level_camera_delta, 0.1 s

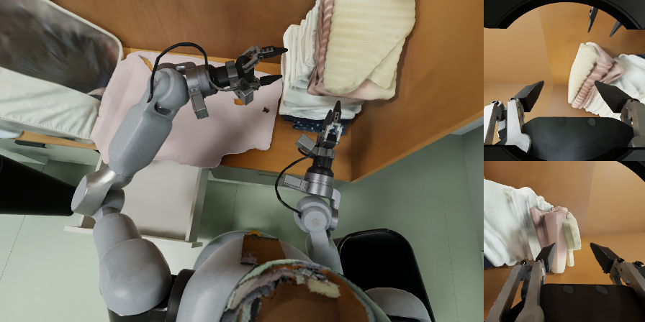R 252 599 342, 24 -17 95, -4 -98 -17, 67. L 104 508 415, 97 -3 22, 3 100 1, 96. Camera 1280, 0 95 30, 100 0 0

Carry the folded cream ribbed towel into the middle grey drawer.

R510492529497503501499 L500499500500500500501
